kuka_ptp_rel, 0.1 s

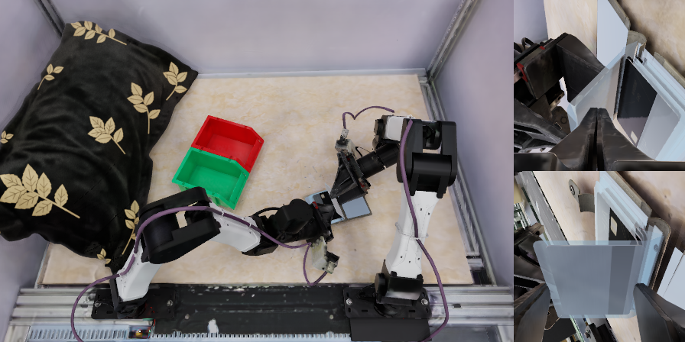R joints -6 129 81 -78 -53 -42, 270 -212 51, -27 85 -46, 12 -45 -89, 59. L joints -69 122 59 38 2 91, 226 -194 57, 29 -85 -43, -15 40 -90, 0. Camera -161 -34 953, 49 4 -87, 0 -100 -4

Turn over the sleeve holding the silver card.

R: PTP_REL {A1 -0.16, A2 0.22, A3 0.17, A4 -0.52, A5 -0.40, A6 -0.39}
R: GRIP(78.3)
L: PTP_REL {A1 0.04, A2 -0.13, A3 -0.10, A4 0.08, A5 0.06, A6 0.03}
